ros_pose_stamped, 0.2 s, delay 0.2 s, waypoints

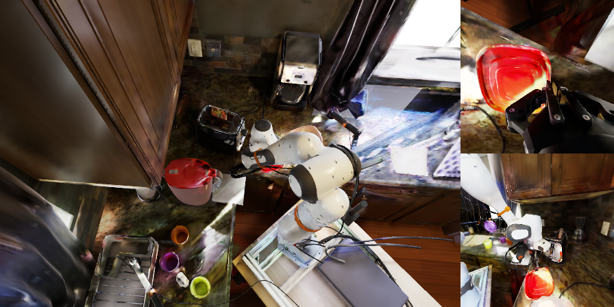R 381 -99 18, -1 1 -100, 36 93 1, 9. Camera -40 417 1392, 35 -29 -89, -63 -77 0
pose: {position: {x: 0.3805, y: -0.0993, z: 0.0179}, orientation: {x: -0.185, y: -0.983, z: -0.004, w: 0.005}}
gripper: {position: 0.0093}

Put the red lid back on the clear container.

pose: {position: {x: 0.3742, y: -0.1070, z: 0.1379}, orientation: {x: -0.184, y: -0.983, z: -0.002, w: 0.007}}
gripper: {position: 0.0005}
